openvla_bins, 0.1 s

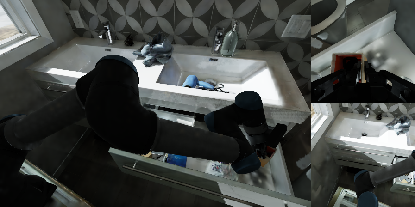R 444 210 631, 47 78 42, -72 61 -33, 7. Camera 480, -6 -70 -71

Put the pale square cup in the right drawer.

128 131 131 128 128 128 22
